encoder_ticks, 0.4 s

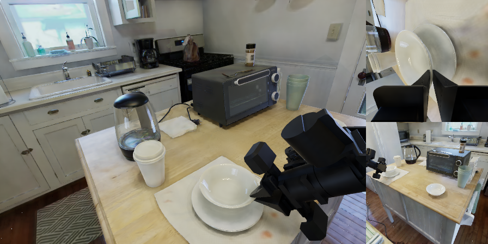R joints 26 106 62 -3 8 99, 440 185 72, 68 17 -72, -70 -17 -70, 3. Camera 297 462 409, 72 -52 -46, -62 -78 -9
2341,3253,2759,2015,2143,3171,3

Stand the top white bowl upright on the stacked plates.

2346,3281,2720,2093,2145,3188,0
